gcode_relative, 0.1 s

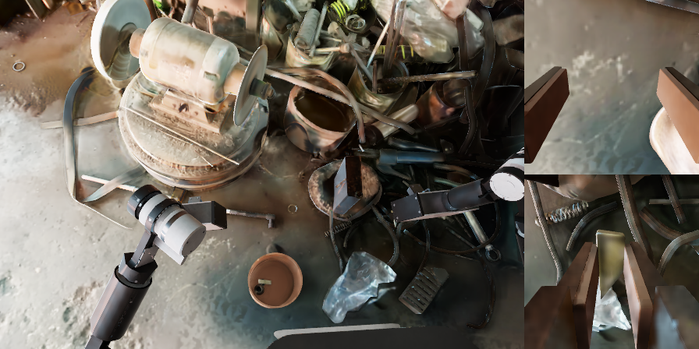R 425 -168 166, 10 19 -98, 13 -98 -18, 12. L 422 279 132, 9 -25 -97, 0 -97 25, 48. Camera 222 201 950, 37 -6 -93, -5 -100 5

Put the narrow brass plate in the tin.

T1 G91 G1 X-15.3 Y50.5 Z20.8 A0.9 B-2.6 C11.4 S7.1
T2 G91 G1 X0.0 Y0.0 Z0.0 A0.0 B0.0 C0.0 S46.4
